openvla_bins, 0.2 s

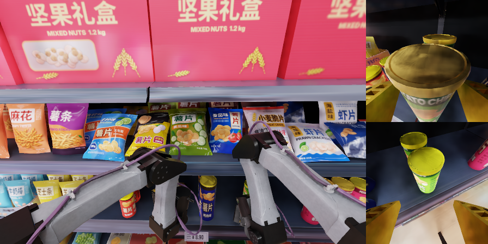R 287 382 688, 37 26 89, 89 17 -42, 92. L -65 290 756, -29 -24 93, 96 -13 26, 92. Camera 385, -2 -91 -40

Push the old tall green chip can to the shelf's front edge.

128 128 128 128 128 128 255 128 128 128 128 128 128 254
